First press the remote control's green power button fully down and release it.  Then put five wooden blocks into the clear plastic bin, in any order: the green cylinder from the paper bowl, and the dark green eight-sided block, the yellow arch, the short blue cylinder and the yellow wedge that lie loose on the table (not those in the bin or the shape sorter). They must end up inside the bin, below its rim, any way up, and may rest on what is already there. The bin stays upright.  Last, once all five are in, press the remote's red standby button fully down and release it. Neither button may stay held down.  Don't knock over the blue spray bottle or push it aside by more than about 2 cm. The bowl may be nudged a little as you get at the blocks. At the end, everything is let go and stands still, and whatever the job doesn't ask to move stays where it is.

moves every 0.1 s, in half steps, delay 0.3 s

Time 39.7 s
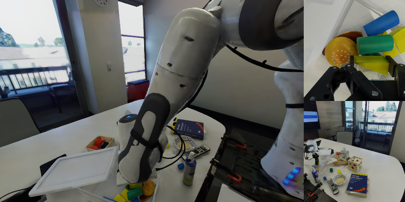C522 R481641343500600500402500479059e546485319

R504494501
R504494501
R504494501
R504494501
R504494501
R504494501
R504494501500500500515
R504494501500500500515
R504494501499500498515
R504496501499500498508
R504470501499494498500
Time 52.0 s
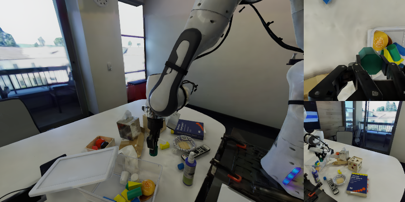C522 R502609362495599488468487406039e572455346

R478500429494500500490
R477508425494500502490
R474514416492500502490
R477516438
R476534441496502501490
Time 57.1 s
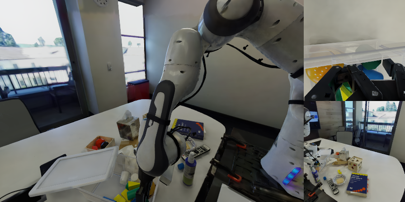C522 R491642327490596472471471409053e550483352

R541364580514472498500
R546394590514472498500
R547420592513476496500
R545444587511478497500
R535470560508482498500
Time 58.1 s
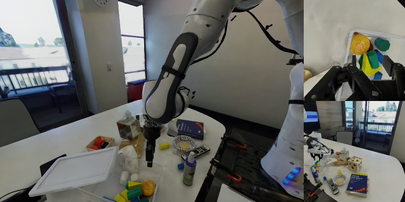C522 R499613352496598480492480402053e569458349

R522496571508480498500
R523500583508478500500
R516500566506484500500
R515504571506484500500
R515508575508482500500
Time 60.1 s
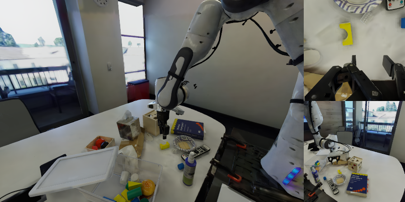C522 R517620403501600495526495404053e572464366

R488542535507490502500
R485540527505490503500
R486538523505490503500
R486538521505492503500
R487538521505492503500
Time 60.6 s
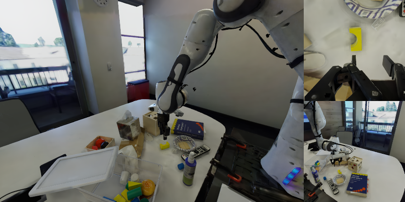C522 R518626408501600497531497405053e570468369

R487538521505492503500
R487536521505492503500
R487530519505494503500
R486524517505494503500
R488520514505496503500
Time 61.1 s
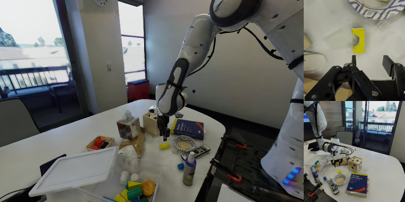C522 R518629410501600498534497406053e569471371

R488518514505496503500
R488518514505496503500
R491518511
R494514506
R495508504
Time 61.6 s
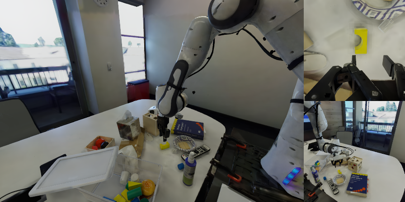C522 R517630411500600499535499406053e568472372

hold
hold
R499496498
R501496498
R501496498
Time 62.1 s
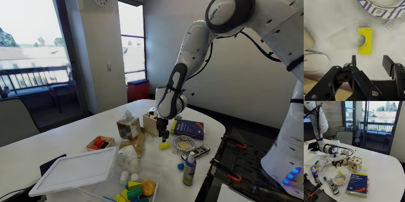C522 R516633412500600500536500407053e567475373

R503496497
R503496497
R504496499
R503496497
R503496497
R503496497
R503496497
R501516498500498500500
R499534498
R499552498
R498564501500496500500
R495566504
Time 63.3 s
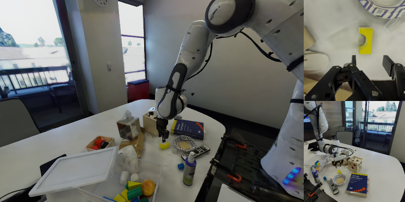C522 R516633412500600500536500407053e566475373

R490560507
R486552510
R486546510
R486540510
R488534510
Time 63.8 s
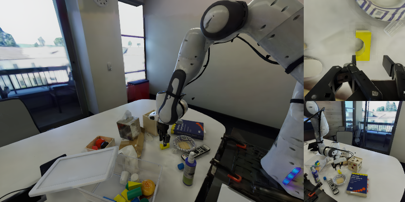C522 R517641411501600500537499407053e564480374

R488532510
R488532510
R490534507
R490532507
R490526507
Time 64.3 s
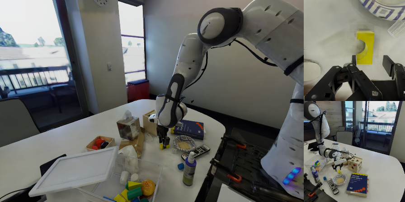C522 R517645411501600500537500407053e563484375

R490522507
R490518507
R492516507
R492516507
R494516506
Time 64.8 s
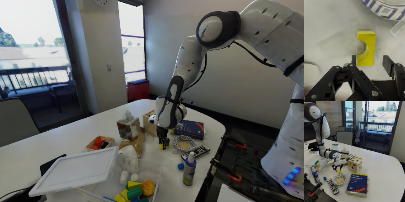C522 R517646411501600500537500407053e562485376

R495512504
R497508503
hold
hold
R500496500
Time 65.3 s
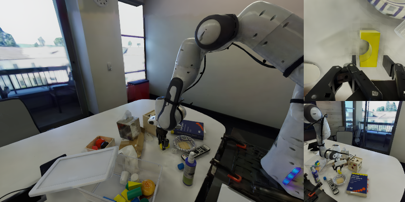C522 R516649412500600500538500407053e561487376

R502496499
R502496499
R502496499
R504496499
R504496499
R502496499
R501496498
R501496498
R501496498
R501496498498500501460
R501496498498500501460
R501496498498500501460
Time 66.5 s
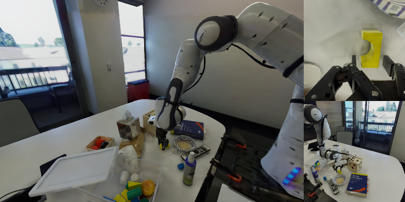C522 R515649412500600500538500407053e561488377

R501496496498500501461
R500496494500500500470
R500498494499500498470
R501498496499500498470
hold
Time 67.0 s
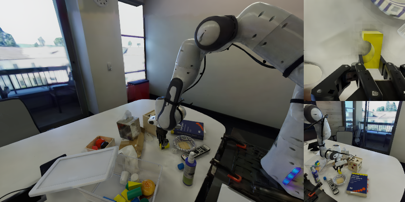C522 R516649413500600500538500408030e562488377

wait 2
R501474498
R499446498
R494410481
R490382466
R482372434500500500490
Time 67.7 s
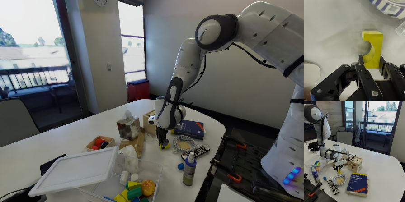C522 R516647412500600500538500408030e562486376

R477374411500498500490
R472390389500494500490
R471404379500490500490
R474428387502490499490
R475444399502490499490
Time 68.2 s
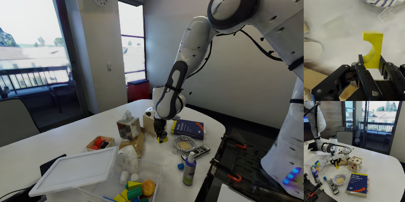C522 R511628404500600500541500409030e566471368

R477456411502492499490
R485472444
R482478447500496500490
R476480442500494500490
R470478430500492500490
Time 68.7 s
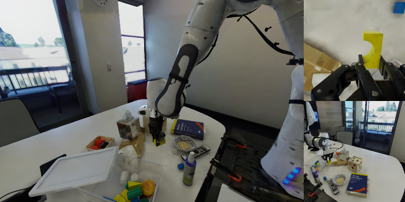C522 R505616383500600500549500413030e569461356

R474482443
R471484438502496499490
R469486434502496499490
R466488423502494501490
R472490442
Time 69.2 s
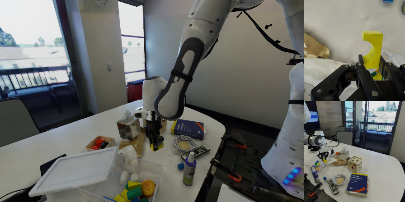C522 R502613371500600499555499416030e570458350

R471494440501496502490
R468498437500494500490
R465500425500494500490
R468500443
R463508440502496501490
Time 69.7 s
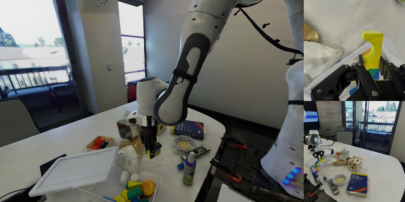C522 R498611358500600499560499420030e569457345

R458516438502494501490
R453524427502494501490
R458524444
R456540444500498500490
R454552445500498500490
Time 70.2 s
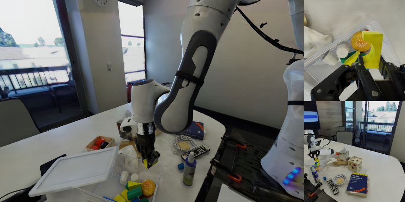C522 R495611345500600500565500424030e567457340

R451560442
R452578446
R454584453
R457584467
R462580484
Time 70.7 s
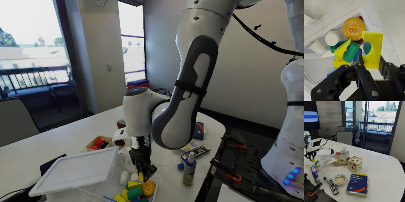C522 R491615333501600500568499427030e562461336

R463572497502504506490
R468562504502504506490
R468554506502504506490
R470544505502504506490
R470538505502504506490
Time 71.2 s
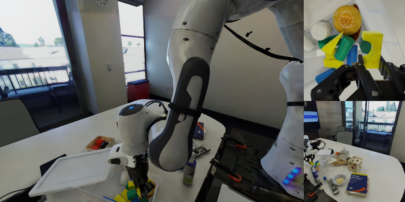C522 R489626327502600499568498427030e555469334

R472538504502504506490
R472538504502504506490
R475540506502504506490
R475538506504504505490
R475532506504504505490
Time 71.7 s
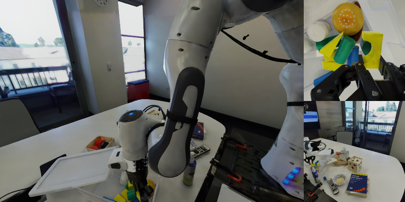C522 R489631327502600499568498427030e552473334

R475526506504504505490
R474522504502504506490
R476520505502504506490
R480518504
R488516502
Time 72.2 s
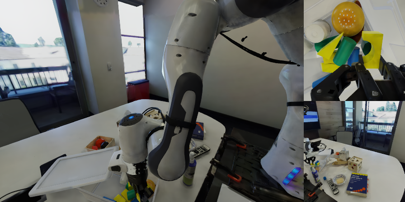C522 R488633327502600499568498427030e551475333

R492508500
hold
hold
R502496501
R504496501
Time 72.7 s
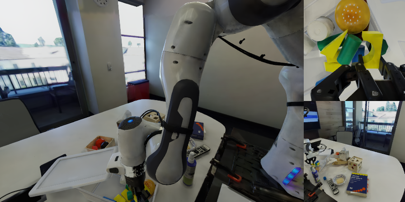C522 R485636327500600500567500426030e549478333

R504496501
R504496501
R504496501
R504496501
R504496501
R504496501
R504496501499500498515
R504496501499500498515
R504496501499500498515
R504494501499500498507
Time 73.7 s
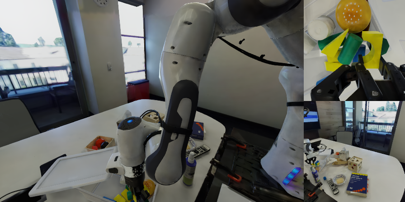C522 R485636327500600500567500426030e549478333

R507468504
R511440507
R530410524
R550388541
R568400552497500497500
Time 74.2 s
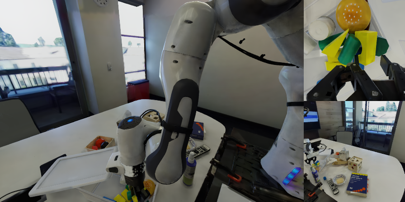C522 R485634328500600500567500426044e551475334

R578420558493502496500
R582440557489504493500
R564464537490504495500
R559476536488506493500
R559484536486508494500
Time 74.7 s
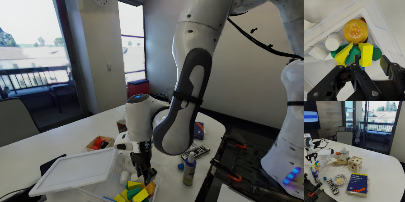C522 R493619337501600500565500424044e560463338

R563486543485510492500
R547488536488508495500
R547492538488508495500
R550496539486508496500
R558498545484510495500
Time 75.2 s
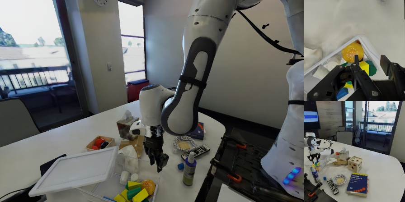C522 R506616348505600494560492420044e568458346

R544498535486508496500
R543502539486508496500
R545508538486508496500
R551512545484510496500
R538510535487508498500
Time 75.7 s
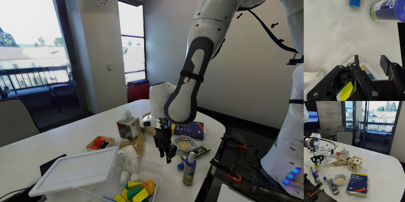C522 R518617359509599487553484417044e573456353

R536518537487508498500
R536526537486510496500
R540536542484512496500
R529534533487508498500
R524542532487506498500
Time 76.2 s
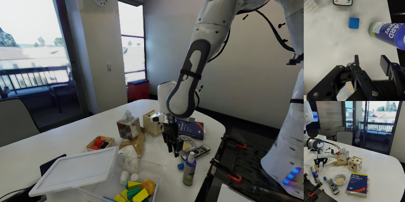C522 R528618367512598482547478414044e577457359

R517546528489504499500
R510546526489504499500
R504546526490504501500
R497540524492504500500
R491538519494502502500
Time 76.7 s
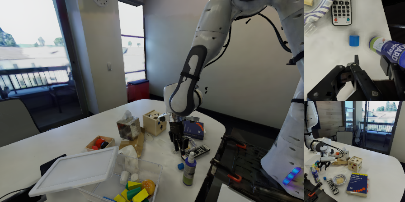C522 R537623373514596476541472413044e578459366

R488536514
R485534511
R485536511
R485536513
R486538515
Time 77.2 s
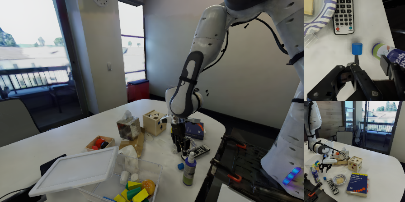C522 R540628376515595473539469413044e577463370

R484534515
R483530513
R481524514
R481520512
R481518512
